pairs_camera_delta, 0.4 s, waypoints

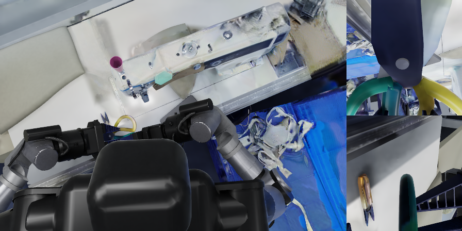R -139 75 1085, -81 26 52, -51 12 -85, 96. L -180 64 1104, 69 -13 71, -17 -98 -2, 29. Camera 1226, 0 -12 -99

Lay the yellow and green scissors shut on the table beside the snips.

R: position x=+31 y=-11 z=-13 rotation rx=+3.1 ry=+0.5 rz=-2.7 grip=+1 | L: position x=-10 y=+1 z=-1 rotation rx=+0.0 ry=-0.1 rz=+1.0 grip=-29
